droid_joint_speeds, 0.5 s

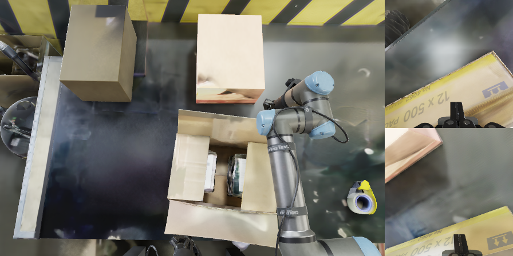R joints -85 -123 -57 -92 103 36, 722 -339 253, -4 20 -98, -52 -84 -15, 0. L joints -133 -71 -130 -44 101 -185, 257 -24 229, 42 -12 -90, 55 82 15, 0. Camera 411 -26 1253, 25 0 -97, 2 -100 1

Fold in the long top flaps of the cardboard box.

[0.02, 0.39, -0.44, 0.07, 0.05, 0.30, 1.00, 0.30, -0.18, 0.45, -0.35, -0.24, 0.08, 1.00]
